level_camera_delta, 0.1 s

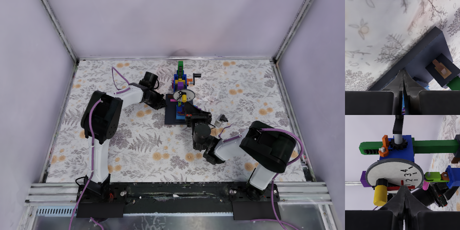R 65 777 515, -1 0 100, 0 100 0, 0. L -45 929 614, 29 87 39, 52 -49 70, 0. Camera 958, 0 86 51, 100 0 0

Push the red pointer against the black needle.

R495501499500500500500 L493526487493501507500
